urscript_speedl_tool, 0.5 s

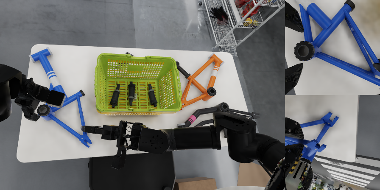R -91 818 139, -83 53 20, -56 -81 -17, 14. L -267 806 215, 1 100 -1, -21 -1 -98, 73. Camera 894, 18 92 35, 98 -20 0

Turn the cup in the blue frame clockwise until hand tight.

speedl(in_tool([0.000, 0.000, 0.000, 0.00, 0.00, 0.00]), a=5) # right
rq_move(247) # right
speedl(in_tool([-0.002, 0.004, 0.000, -0.02, -0.02, -1.74]), a=5) # left
rq_move(53) # left
